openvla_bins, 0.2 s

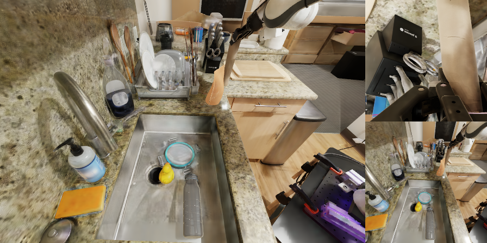R 263 -408 745, -39 17 91, -82 39 -42, 26. Camera 483, 2 -73 -69

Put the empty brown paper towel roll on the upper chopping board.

145 112 131 128 133 133 0
